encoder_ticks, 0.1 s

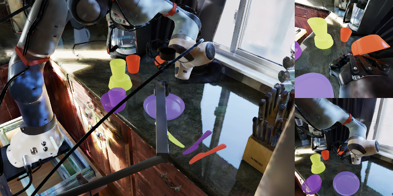R joints -17 31 -6 -99 53 96 31, 596 -27 99, -2 83 -56, 98 13 16, 6. Camera -147 -859 746, 50 62 -60, 78 -62 0
1853,2399,1985,919,2645,3137,2403,6

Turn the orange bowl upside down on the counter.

1863,2424,1960,967,2645,3049,2748,0
